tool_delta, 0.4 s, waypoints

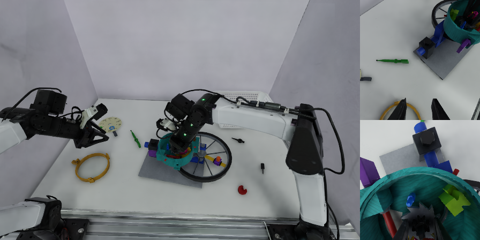R -1 515 430, -32 93 19, 51 1 86, 31. L -264 455 426, 60 67 43, 57 1 -82, 25. Camera 666, 2 66 75, 100 -2 0

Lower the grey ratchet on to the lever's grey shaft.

R496500460500498500505 L500500500500500500499
